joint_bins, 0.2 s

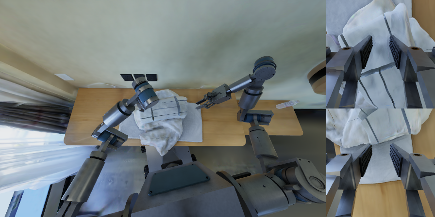R joints 156 -62 -100 -88 75 135 -22, 403 -270 238, 2 42 -91, 90 -41 -17, 32. L joints -152 -106 147 -76 -41 123 -135, 479 111 212, 8 13 -99, 91 -41 2, 31. Camera 246 20 874, 28 -6 -96, -21 -98 0

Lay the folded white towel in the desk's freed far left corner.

128 128 128 128 128 128 128 88 128 128 128 128 128 127 128 82
